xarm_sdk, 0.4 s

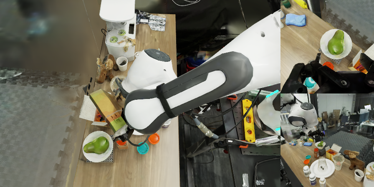R 696 157 224, 44 37 -82, 64 -77 0, 81. Camera 571 318 854, 3 -45 -89, -100 -7 0
arm.set_servo_cartesian([695.8, 157.3, 223.9, -180.0, -35.1, 39.9])
arm.set_gripper_position(850)

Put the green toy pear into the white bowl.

finish()
